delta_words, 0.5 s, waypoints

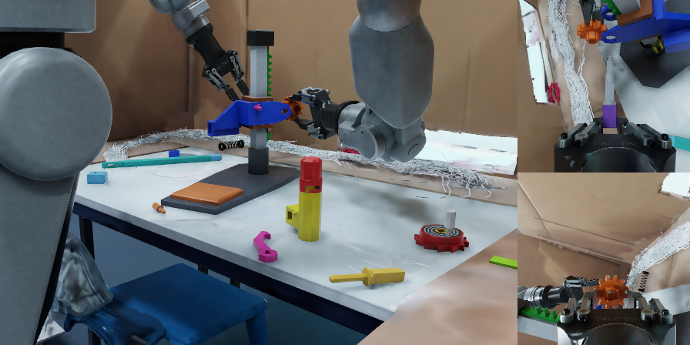R 74 134 1092, -48 0 88, 24 96 12, 48. L -29 138 1215, 55 83 1, -76 51 -41, 20. Camera 272, 0 24 97, 100 -1 0

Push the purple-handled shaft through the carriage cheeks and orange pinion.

R left 9 down 1 near 7 tipaway 0 close 40 L right 6 near 13 tipaway 0 close 20
